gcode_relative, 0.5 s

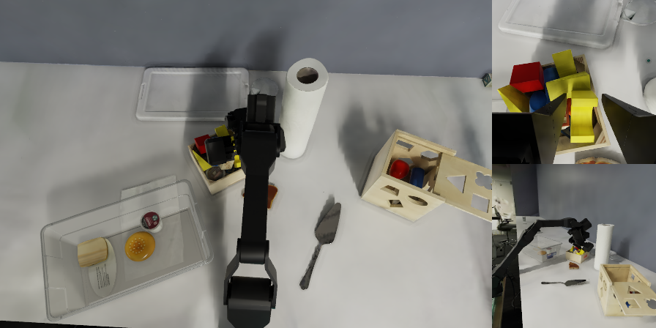R 554 36 83, 49 28 -82, 32 -94 -13, 44. Camera 148 -3 779, 45 2 -89, 4 -100 0

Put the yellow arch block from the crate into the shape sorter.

G91 G1 X0.2 Y1.2 Z0.4 A-0.4 B0.3 C0.0 S0.0
